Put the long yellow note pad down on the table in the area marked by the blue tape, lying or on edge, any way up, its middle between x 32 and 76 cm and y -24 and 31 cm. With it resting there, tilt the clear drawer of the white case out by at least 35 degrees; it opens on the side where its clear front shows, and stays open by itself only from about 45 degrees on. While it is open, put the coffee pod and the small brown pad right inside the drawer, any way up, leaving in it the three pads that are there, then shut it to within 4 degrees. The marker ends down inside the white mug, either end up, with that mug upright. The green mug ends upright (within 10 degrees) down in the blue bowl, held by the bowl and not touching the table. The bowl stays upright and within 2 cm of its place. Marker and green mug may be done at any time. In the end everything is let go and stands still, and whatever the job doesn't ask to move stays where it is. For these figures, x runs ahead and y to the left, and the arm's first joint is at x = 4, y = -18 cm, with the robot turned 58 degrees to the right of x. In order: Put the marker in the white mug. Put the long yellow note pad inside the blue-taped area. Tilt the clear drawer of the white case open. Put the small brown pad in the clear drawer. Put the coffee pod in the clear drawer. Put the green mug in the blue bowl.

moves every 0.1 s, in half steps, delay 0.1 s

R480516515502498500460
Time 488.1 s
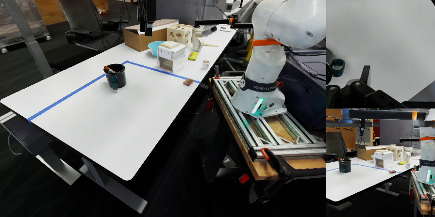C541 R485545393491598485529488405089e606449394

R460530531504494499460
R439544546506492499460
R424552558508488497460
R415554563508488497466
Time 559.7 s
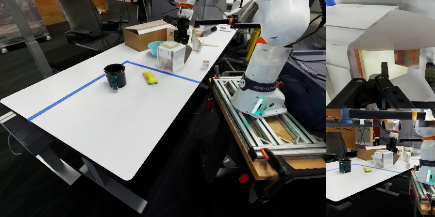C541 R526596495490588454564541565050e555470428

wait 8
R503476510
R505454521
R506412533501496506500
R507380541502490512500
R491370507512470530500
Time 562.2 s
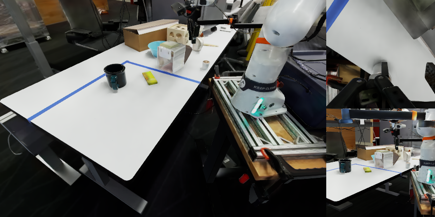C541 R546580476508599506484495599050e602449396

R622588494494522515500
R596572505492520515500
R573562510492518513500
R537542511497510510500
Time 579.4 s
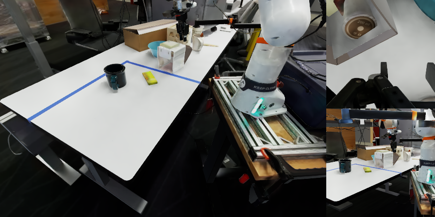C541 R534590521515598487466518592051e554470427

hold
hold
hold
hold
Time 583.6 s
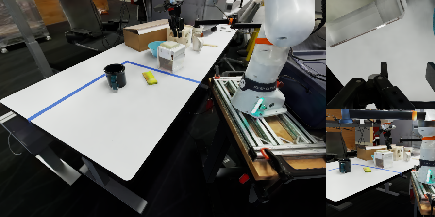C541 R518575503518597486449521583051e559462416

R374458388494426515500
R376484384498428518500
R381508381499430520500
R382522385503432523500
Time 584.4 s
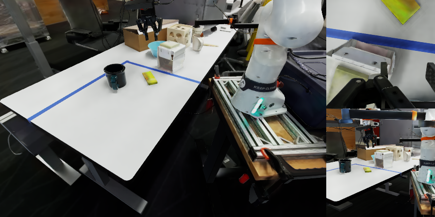C541 R481574465510599494406511531051e561456403

R384548389504426517500
R381554393504424515500
R384558402504428513500
R385562408505430511500
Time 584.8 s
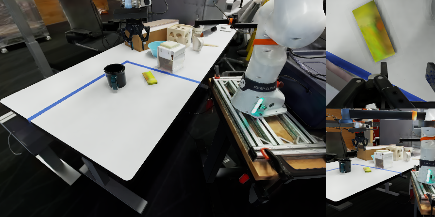C541 R465579444504600498400504495051e558458399

R400556430503442508500
R412548452503452508500
R436534483503468506500
R453524504503480506500
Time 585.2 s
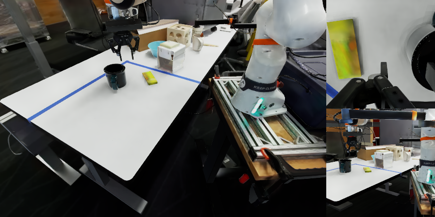C541 R456584433502600499404502473051e553460397

R466516514501488504500
R472512516501492504500
R474512515501492504500
R474514515501494504500
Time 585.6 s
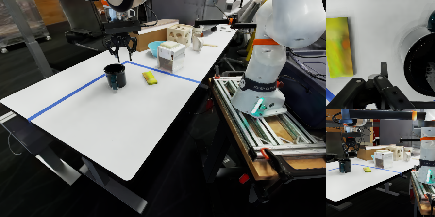C541 R454585432502600500405502469051e551461397

R478514513
R485512510
R489508505
R494502499
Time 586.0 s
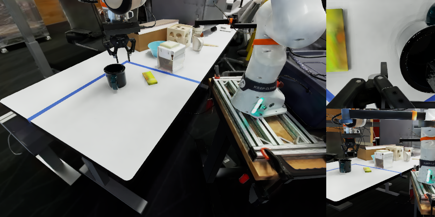C541 R451587434501600501406501466051e549462398

R497498496
R501496494
R503496494
R503496496
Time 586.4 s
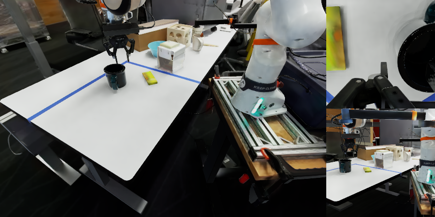C541 R450587434500600501406500466051e548463398

R504496497
R504496497
R503496496
R503496494
R504496497
R504496497
R504498497
R504500497
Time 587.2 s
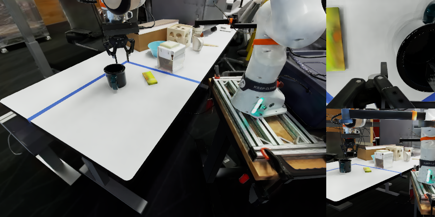C541 R450586434500600500406500467051e548463398

R506500497
R506502499
R506500499
hold
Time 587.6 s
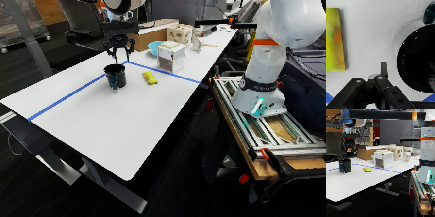C541 R451587434500600500406500467051e549463398

hold
hold
hold
hold
R499524504500500500489
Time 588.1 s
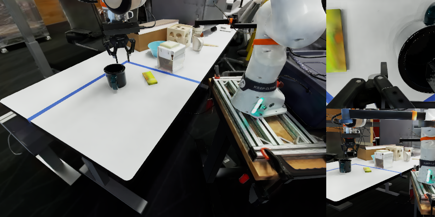C541 R451586434500600500406500467051e549462398

R499542506500500500489
R497550508500500500492
R493556507
R489554507
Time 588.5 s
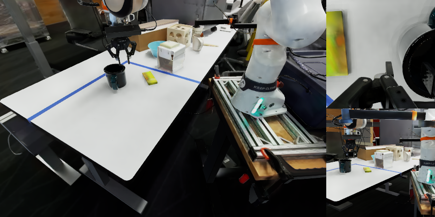C541 R452590434501600500406500467040e548463398

R485548506
R485538506
R485534506
R485532506
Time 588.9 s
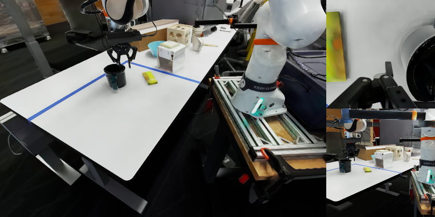C541 R453595434501600500406501467041e545465398

R485532506
R487532506
R487530506
R487524506
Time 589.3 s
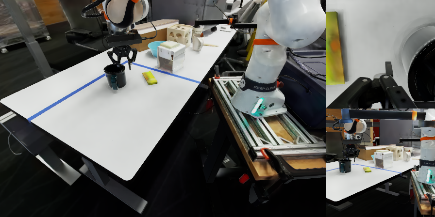C541 R453598434501600500406501467041e544466399

R487520506
R485516504
R485514504
R485514504
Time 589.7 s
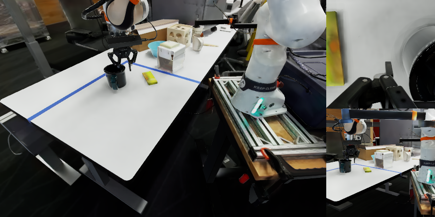C541 R453599434501600500406501467041e544466399

R487514506
R487512506
R489508505
R490504503
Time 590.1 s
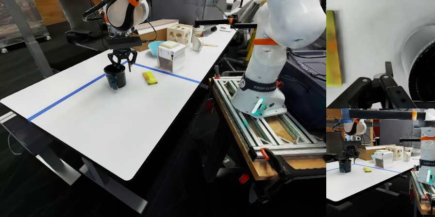C541 R452600434500600500406500467041e543467399

R492500501
R496498501
hold
hold
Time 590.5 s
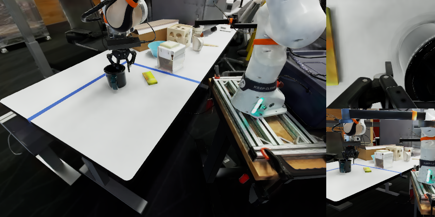C541 R450601435500600500406500467041e542468399

hold
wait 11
R502498498500500500460
R502498498500500500460
R502498498500500500462
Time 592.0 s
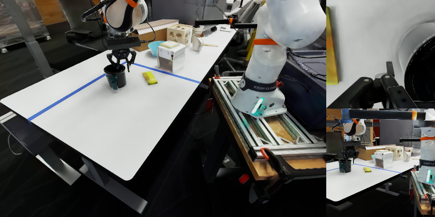C541 R450601435500600500406500467033e542468399

R502498498500500500473
R502498498500500500483
R504500501500500498488
R504500501500500500488
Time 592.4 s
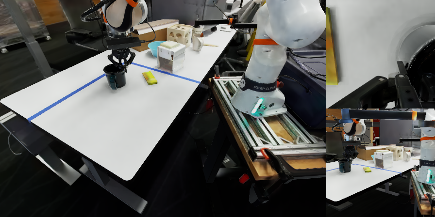C541 R450600434500600500406500466013e542468399

R504500501500500500488
hold
hold
hold
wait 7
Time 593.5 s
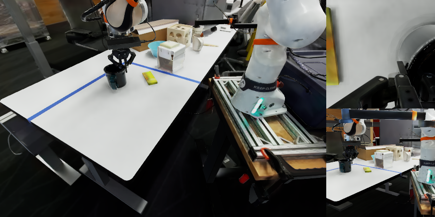C541 R451600434500600500406500467013e543467399

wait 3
R498470500
R498438500
R511424524
R518414547
R527414568
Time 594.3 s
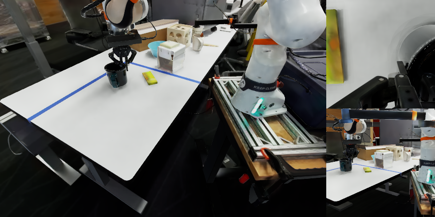C541 R453595436501600499406500467013e545465400

R536428579
R539440584
R539450586
R526460562
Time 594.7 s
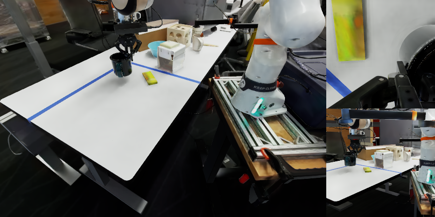C541 R460589448500600499406500467013e550462402

R524462562
R523460566
R528456576
R522458563
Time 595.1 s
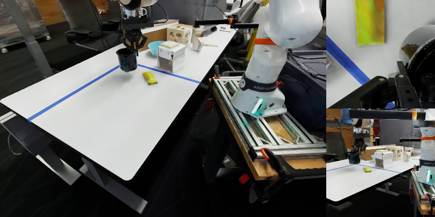C541 R466587458501600499406500467013e553461404

R523456568
R523456570
R528454578
R517458565
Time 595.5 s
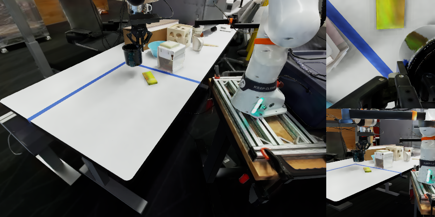C541 R472585468501600499406500467013e555460407

R519456569
R516456573
R519452583
R511456570
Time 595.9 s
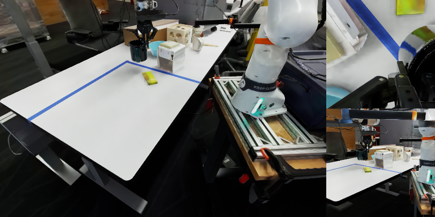C541 R478582477501600499406501466013e557460409

R512456574
R512456576
R515454585
R507458572
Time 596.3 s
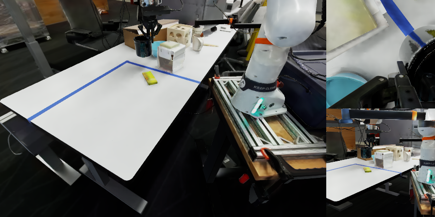C541 R484580486501600499406501466013e559460411

R508460578
R509462582
R514462591
R505468579
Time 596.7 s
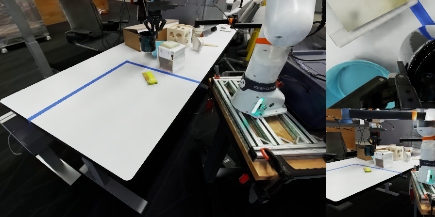C541 R489576495500600499406500466013e560460413

R505468583
R506468588
R511466596
R505470583
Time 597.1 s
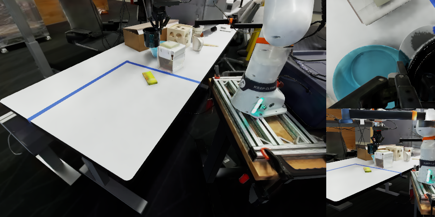C541 R495574505500600499406500466013e560461417

R503472581
R500472577
R498472574
R497472570
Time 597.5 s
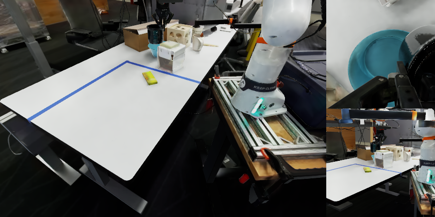C541 R500572515500600499406500466013e560463420

R495474564
R491476555
R487478549
R486478545
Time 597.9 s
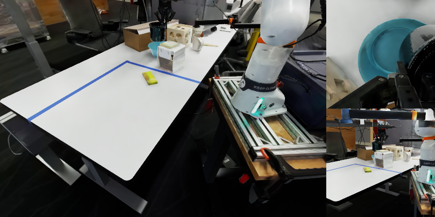C541 R503571520500600499406500466013e560465423

R486478543
R486478541
R488478541
R487480537
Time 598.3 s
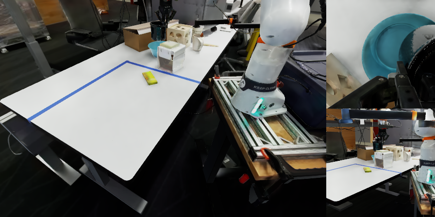C541 R504570523500600499406500466013e559465424

R484480532
R482482528
R480482526
R478482525
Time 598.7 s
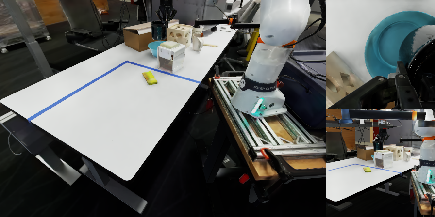C541 R505570524500600499406500466013e559466425

R479482523
R481482524
R485484520
R490488515
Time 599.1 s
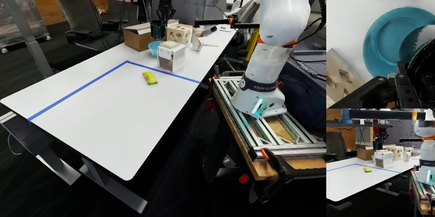C541 R503569526500600499406500466013e558467426

R495494507
hold
hold
hold
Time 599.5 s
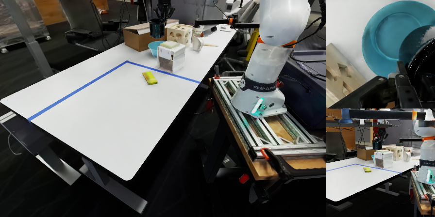C541 R502568528500600500406500466013e557468426

R503500496
R503500496
R503500496
R503500496
hold
R509526507
R516554516
R519574525
R518592533
R515598536
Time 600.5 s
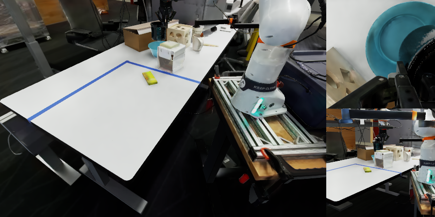C541 R505574529500600498405500467013e556470428

R510594534
R502566527504496503490
R496556518504496503490
R490544515505496505490
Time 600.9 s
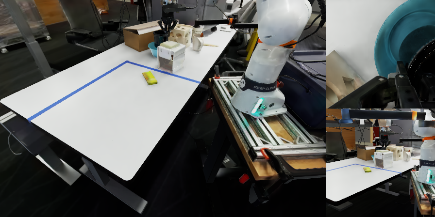C541 R508587532502600498405501468013e554475433

R488542513505496505490
R488540511505498505490
R493532509504498503490
R493528509
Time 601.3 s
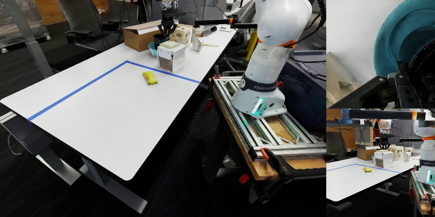C541 R508593533501600498405500468013e552478434

R493524509504496503490
R491522509505496505490
R491524509505496505490
R491524509505498505490
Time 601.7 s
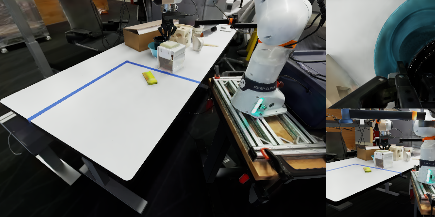C541 R508595533501600498405501468013e552479435

R493524507
R493518505
R493512505
R493508505
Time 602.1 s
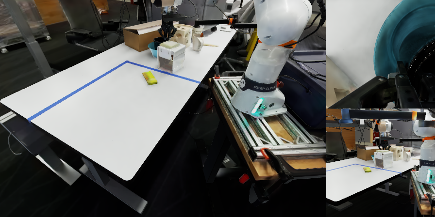C541 R508598533501600498405501468013e551480436

R493506505
R493506505
R493506505
R496506501
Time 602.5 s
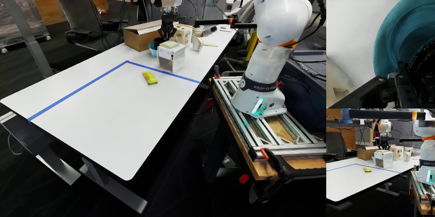C541 R507598534500600499405500468013e551480436

R498504500
hold
hold
hold
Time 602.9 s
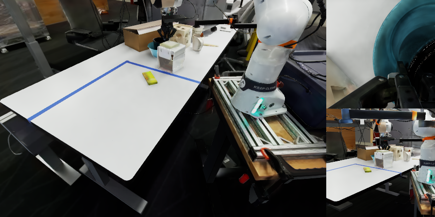C541 R507599534499600500406500467013e551480436

hold
R501500496498500500524
R501500496498500500524
R501500496498500500523
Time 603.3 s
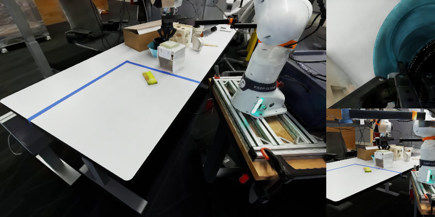C541 R506599534499600500406499467023e551480436

R503500496498500498514
R503502496
R504502497
R504502497
